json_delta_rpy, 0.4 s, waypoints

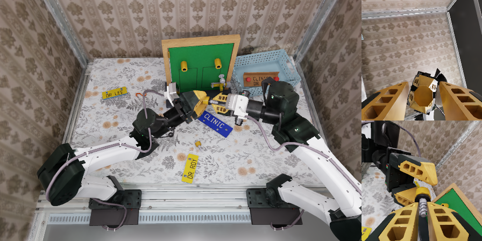R 214 -67 364, 37 92 -16, 80 -22 56, 10. L 231 -31 363, 43 -85 32, -22 24 94, 44. Camera -181 22 950, 49 3 -87, 0 -100 -3

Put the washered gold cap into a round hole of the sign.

{"right": {"position": {"x": -0.1, "y": -0.1, "z": 0.2}, "rotation": {"roll": -0.1, "pitch": -0.2, "yaw": -0.1}, "grip": 0.00}, "left": {"position": {"x": -9.7, "y": -6.7, "z": -2.8}, "rotation": {"roll": 5.9, "pitch": -3.3, "yaw": -20.7}, "grip": 0.48}}
